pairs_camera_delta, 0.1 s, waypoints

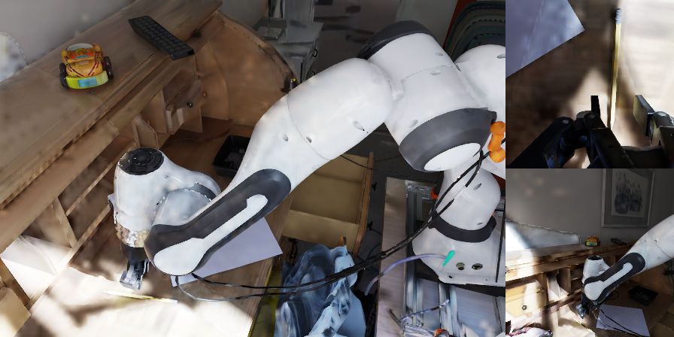R -244 232 846, -20 71 67, -17 65 -74, 34. Camera 803, 0 -76 -65

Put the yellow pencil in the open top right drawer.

position x=+0 y=+12 z=-4 rotation rx=-1.0 ry=+0.0 rz=-0.8 grip=-1
